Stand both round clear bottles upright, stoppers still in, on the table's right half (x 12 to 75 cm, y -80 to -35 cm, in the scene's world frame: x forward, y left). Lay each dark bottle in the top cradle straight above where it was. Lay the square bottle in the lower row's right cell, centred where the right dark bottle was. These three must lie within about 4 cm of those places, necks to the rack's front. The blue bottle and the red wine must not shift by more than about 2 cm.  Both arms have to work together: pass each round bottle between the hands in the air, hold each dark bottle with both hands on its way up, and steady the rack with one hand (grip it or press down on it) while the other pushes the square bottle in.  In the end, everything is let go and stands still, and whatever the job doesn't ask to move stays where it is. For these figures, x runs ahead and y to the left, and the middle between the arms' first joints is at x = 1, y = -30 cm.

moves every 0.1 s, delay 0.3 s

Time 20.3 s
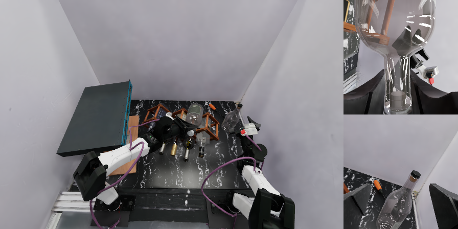C551 R599646363489467594591459496088 L538651351581525554513404524030

R426520478498464456500 L498431484520507484490
R424528484497466459500 L498426489522505483490
R425535487496468462500 L498424490522504482490
R441543497490478473500 L498424490522504482490
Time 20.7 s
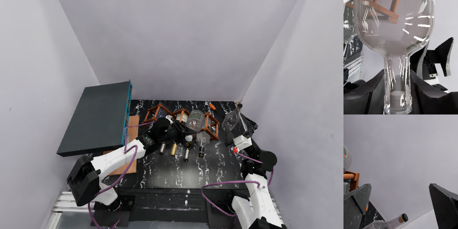C551 R577628348440469574552415507088 L535652342585530543519406529030

R455551505485487481500 L498425490522504482490
R474556511480494489500 L498428492521503483490
R490554514479499493500 L500437497519502484490
R501551517478503496500 L502449502516501486490
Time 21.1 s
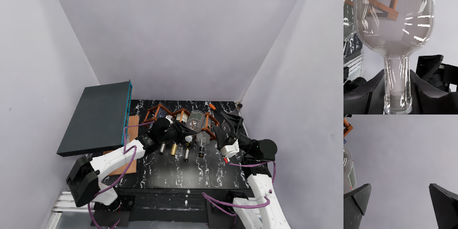C551 R554621341414486549516401499088 L535650341586529542518406528030

R503546515479503497500 L504461505513500488490
R503543514479503498500 L504474505509499491490
R503540512480503499500 L503483505506499493490
R502538510480502499500 L502488505504499495490
